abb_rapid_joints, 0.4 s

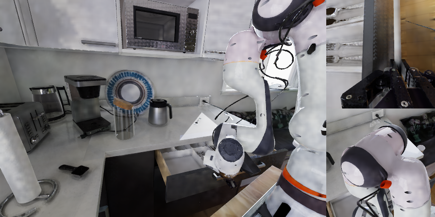R joints -8 22 26 -167 -106 133 50, 237 -2 -78, 26 -52 -81, -90 18 -40, 14. Camera -39 530 437, 82 -48 -32, -49 -87 4
MoveAbsJ [-8.4,21.6,25.9,-166.6,-106.0,133.5,50.5], vmax, fine, tool0;
g_MoveTo 14.4;

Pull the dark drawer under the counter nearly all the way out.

MoveAbsJ [-6.2,19.8,26.3,-168.1,-101.5,135.3,48.7], vmax, fine, tool0;
g_MoveTo 29.3;
